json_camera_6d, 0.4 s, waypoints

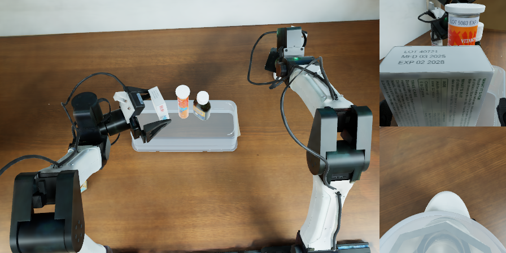R 292 -205 980, 22 -27 94, 94 31 -13, 36. L -79 -52 809, 90 -34 26, 42 84 -33, 87. Camera 909, 0 -36 -93
{"right": {"position": [0.292, -0.205, 0.980], "rotation": [0.257, -0.910, -0.326, 0.942, 0.312, -0.128], "gripper": 0.036}, "left": {"position": [-0.079, -0.052, 0.809], "rotation": [0.109, -0.413, -0.904, 0.418, 0.844, -0.335], "gripper": 0.087}}

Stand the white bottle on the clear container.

{"right": {"position": [0.292, -0.203, 0.982], "rotation": [0.257, -0.911, -0.324, 0.941, 0.311, -0.129], "gripper": 0.030}, "left": {"position": [-0.079, -0.052, 0.809], "rotation": [0.111, -0.413, -0.904, 0.419, 0.844, -0.334], "gripper": 0.087}}
